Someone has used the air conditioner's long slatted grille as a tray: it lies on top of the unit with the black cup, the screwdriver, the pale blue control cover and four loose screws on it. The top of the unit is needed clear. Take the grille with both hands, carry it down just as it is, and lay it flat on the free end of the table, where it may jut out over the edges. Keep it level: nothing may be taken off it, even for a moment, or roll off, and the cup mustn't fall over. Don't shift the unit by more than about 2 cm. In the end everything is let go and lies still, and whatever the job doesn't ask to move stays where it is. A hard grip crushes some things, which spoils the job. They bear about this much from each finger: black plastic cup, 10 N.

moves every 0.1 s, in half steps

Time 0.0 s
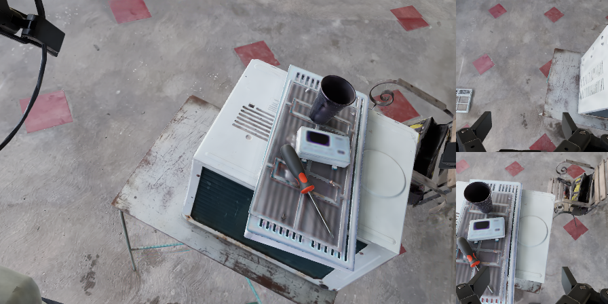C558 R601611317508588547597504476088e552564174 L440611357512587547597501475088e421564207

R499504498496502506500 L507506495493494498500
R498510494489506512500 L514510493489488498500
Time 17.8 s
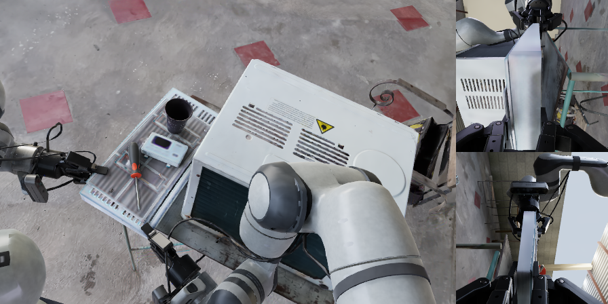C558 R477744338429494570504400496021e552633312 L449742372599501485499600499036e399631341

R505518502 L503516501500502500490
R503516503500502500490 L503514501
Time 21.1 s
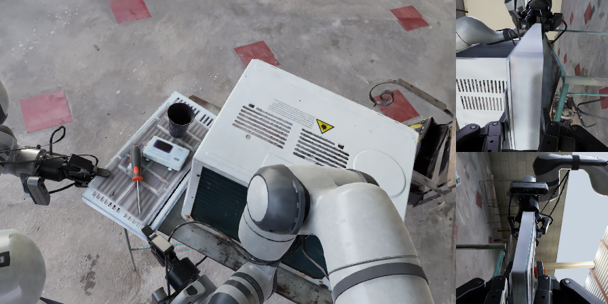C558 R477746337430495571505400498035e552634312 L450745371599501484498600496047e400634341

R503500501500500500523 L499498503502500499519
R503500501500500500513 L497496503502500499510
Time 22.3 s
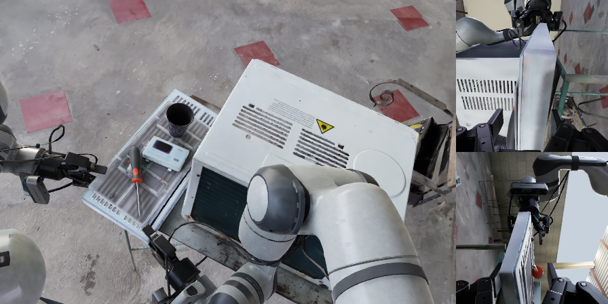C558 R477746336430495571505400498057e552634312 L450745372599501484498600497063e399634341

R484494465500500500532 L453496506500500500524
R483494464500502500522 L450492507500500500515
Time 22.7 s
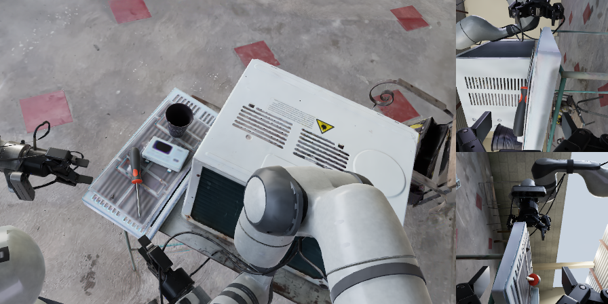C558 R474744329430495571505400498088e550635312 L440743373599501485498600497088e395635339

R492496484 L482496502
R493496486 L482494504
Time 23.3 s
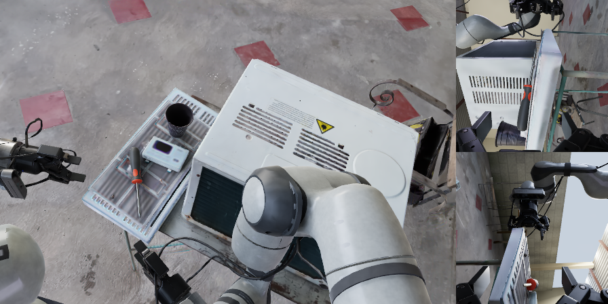C558 R472742325430495571505400498088e550635311 L435742374599501485498600497088e394636338

R496496489 L486494503
R497496492 L488496502
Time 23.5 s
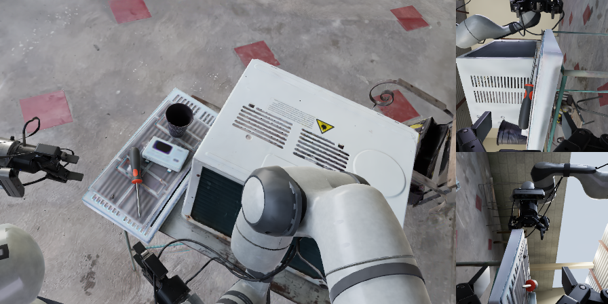C558 R472742324430495571505400498088e549635311 L434741374599501485498600497088e393636338

R499498496 L496498501e489504493
L500500500
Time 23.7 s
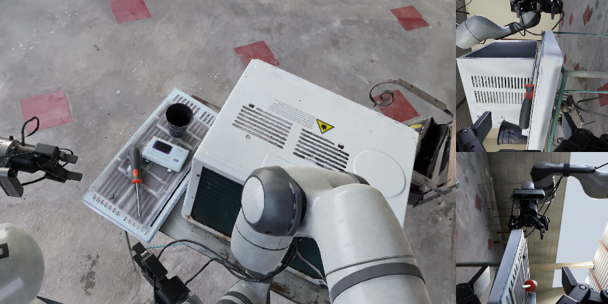C558 R472742324430495571505400498088e549635311 L433741374599501484498600497088e392636337

hold
hold
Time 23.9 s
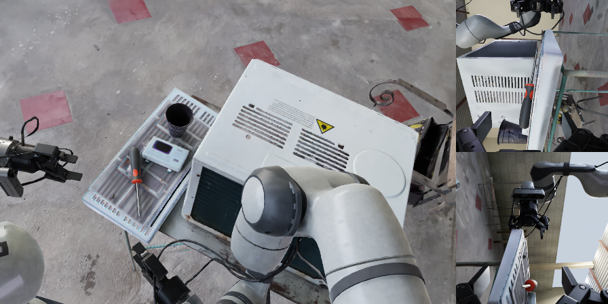C558 R472742324430495572505400498088e549635311 L433741374599501485498600497088e392636337

hold
hold
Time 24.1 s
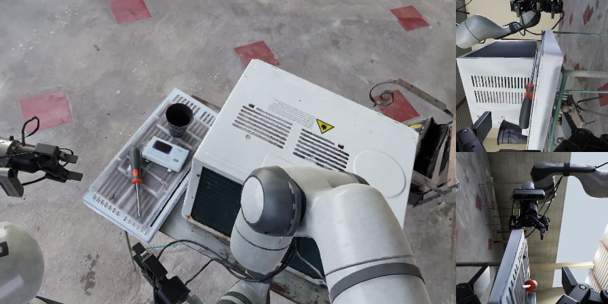C558 R471742324430495572505400498088e549635311 L433741374599501484498600497088e392636337

hold
hold
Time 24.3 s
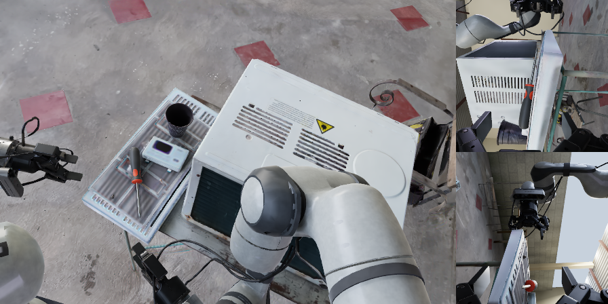C558 R471742324430495572505400498088e549635311 L433741374599501484498600497088e392636337

hold
hold
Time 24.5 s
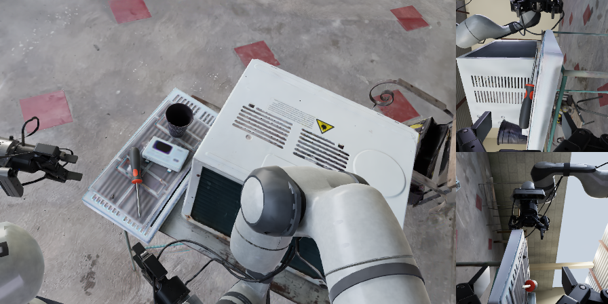C558 R471742324430495572505400498088e549635311 L433741374599501484498600496088e392635337

hold
hold
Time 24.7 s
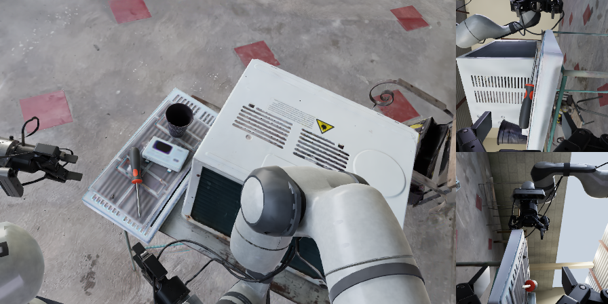C558 R472742324430495572505400498088e549635311 L433741374599501484498600496088e392635337

hold
hold
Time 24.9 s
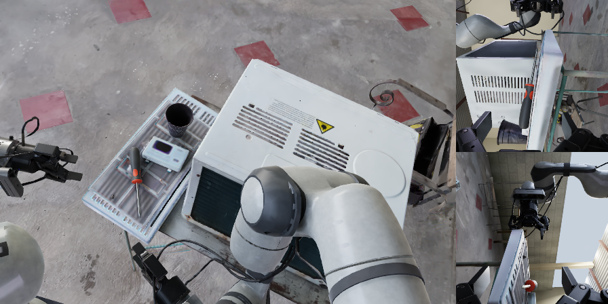C558 R472742324430495572505400498088e549635311 L433741374599501484498600496088e392635337

hold
hold
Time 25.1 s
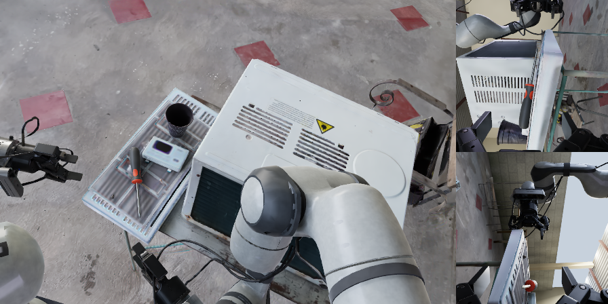C558 R472742324430495572505400498088e549635311 L433741374599501484498600496088e392635337

hold
hold
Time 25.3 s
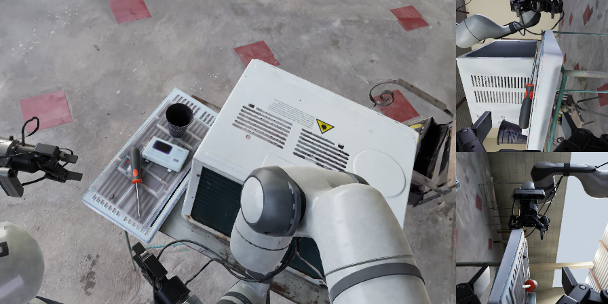C558 R472742324430495572505400498088e549635311 L433741374599501484498600497088e392635337

done
